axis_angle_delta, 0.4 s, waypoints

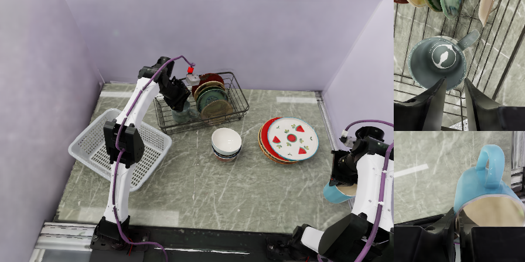R 191 -412 156, 23 -9 -97, -25 -97 3, 6. L 506 133 143, 30 -48 -83, -83 -55 2, 28. Camera -122 24 903, 55 3 -83, 5 -100 -1

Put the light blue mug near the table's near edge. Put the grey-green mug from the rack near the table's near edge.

right position: 0.5 -1.0 -5.4; rotation: 0.65 -0.75 0.07 2.0; gripper: 0.0
left position: -0.4 -0.6 1.0; rotation: -0.54 -0.24 -0.81 3.6
